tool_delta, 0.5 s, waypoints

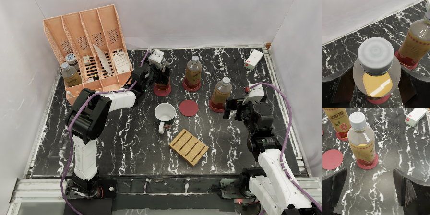R 278 776 475, -9 29 95, 100 -1 10, 91. L -16 793 678, 53 16 83, 84 1 -54, 69. Camera 938, -3 86 51, 100 3 0

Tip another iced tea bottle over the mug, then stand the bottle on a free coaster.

R499499501500499500500 L499498498499500499458
